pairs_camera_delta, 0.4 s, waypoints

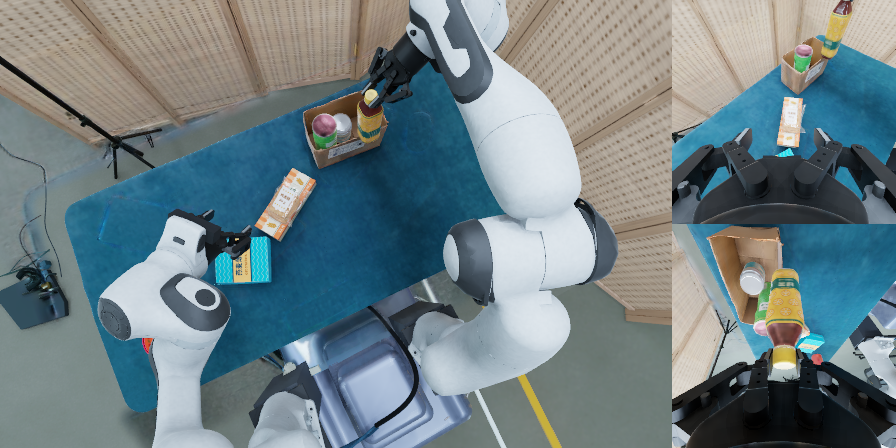R 86 -302 823, -57 44 69, 42 88 -21, 29. L -239 -4 786, 25 -43 87, 92 38 -7, 85. Camera 1101, 0 -19 -98

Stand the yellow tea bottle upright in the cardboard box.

R: position x=+0 y=-40 z=-15 rotation rx=-0.7 ry=-7.2 rz=-0.3 grip=-29 | L: position x=+0 y=+0 z=+0 rotation rx=+0.0 ry=+0.0 rz=+0.0 grip=+1
